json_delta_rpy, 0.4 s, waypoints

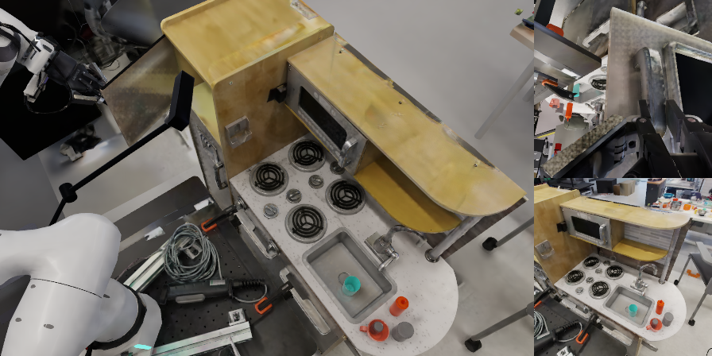R 212 534 342, 51 -47 -72, 67 75 -2, 22. Camera 181 -303 1152, 27 42 -86, 84 -54 0

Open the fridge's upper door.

{"arm": {"position": {"x": -2.1, "y": 40.6, "z": 1.9}, "rotation": {"roll": 0.3, "pitch": -1.8, "yaw": -3.1}, "grip": 0.00}}
